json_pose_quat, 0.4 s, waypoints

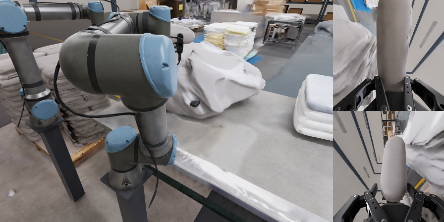R 480 -207 478, 85 53 0, 0 0 -100, 88. L 584 -7 470, 81 -58 1, 2 3 100, 50. Camera -343 -806 685, 68 49 -54, 58 -82 -1
{"right": {"position": [0.480, -0.207, 0.478], "rotation": [0.620, -0.619, 0.342, -0.340], "gripper": 0.088}, "left": {"position": [0.584, -0.007, 0.470], "rotation": [0.636, 0.620, 0.335, 0.313], "gripper": 0.050}}

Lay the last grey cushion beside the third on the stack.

{"right": {"position": [0.464, -0.219, 0.478], "rotation": [0.620, -0.618, 0.339, -0.344], "gripper": 0.087}, "left": {"position": [0.584, -0.007, 0.469], "gripper": 0.010}}
